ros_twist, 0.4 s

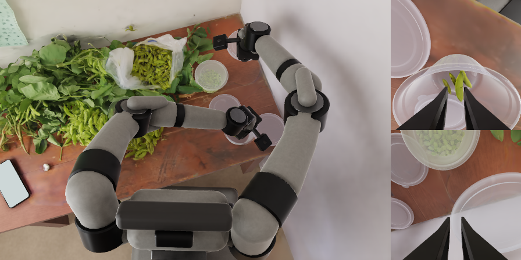R 545 -185 161, 0 -1 -100, 100 0 0, 14. L 325 -185 49, 0 1 -100, -67 74 1, 20. Camera -27 -28 1186, 29 0 -96, 3 -100 1

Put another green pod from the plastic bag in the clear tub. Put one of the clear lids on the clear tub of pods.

right_twist: {linear: {x: 0.000, y: 0.000, z: 0.000}, angular: {x: 0.00, y: 0.00, z: 0.00}}
right_gripper: {position: 0.000}
left_twist: {linear: {x: -0.001, y: -0.003, z: 0.042}, angular: {x: 0.00, y: 0.00, z: 0.00}}
left_gripper: {position: 0.021}
